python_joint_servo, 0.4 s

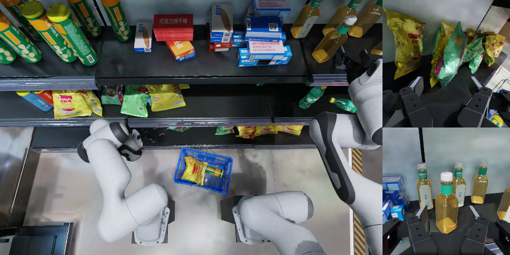R joints 8 -47 -35 -147 -34 179 -37, 466 -474 600, 95 -19 -26, -19 -98 0, 62. L joints 33 85 -7 -90 -88 116 105, 518 266 -254, 51 -79 -33, -68 -61 40, 70. Camera 0 45 1150, 36 0 -93, -1 -100 0
right.servo_j([0.139, -0.819, -0.616, -2.564, -0.591, 3.125, -0.645])
right.gripper.move(0.062)
left.servo_j([0.572, 1.488, -0.121, -1.569, -1.541, 2.029, 1.827])
left.gripper.move(0.070)

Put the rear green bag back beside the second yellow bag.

left.servo_j([0.534, 1.555, -0.093, -1.431, -1.455, 2.000, 1.954])
